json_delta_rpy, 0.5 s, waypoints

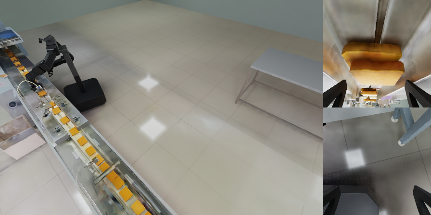R 382 -257 -192, 54 -6 -84, 6 -99 11, 99. L 419 540 51, -20 51 -84, -92 -39 -2, 78. Base. Camera -148 2570 1303, -34 -60 -72, -87 50 0

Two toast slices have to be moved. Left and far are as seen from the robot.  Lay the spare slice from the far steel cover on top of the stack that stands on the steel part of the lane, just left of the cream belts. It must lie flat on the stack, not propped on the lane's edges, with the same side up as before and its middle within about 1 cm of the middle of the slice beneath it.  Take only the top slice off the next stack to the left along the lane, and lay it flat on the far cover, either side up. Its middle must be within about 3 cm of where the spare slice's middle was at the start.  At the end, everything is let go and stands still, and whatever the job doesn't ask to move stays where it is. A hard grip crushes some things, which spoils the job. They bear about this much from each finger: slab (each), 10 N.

{"right": {"position": {"x": 0.2, "y": 0.0, "z": -0.1}, "rotation": {"roll": 0.0, "pitch": -0.1, "yaw": -0.1}}, "left": {"position": {"x": -1.9, "y": 4.5, "z": -10.7}, "rotation": {"roll": 0.1, "pitch": -0.4, "yaw": 0.8}, "grip": 0.73}}
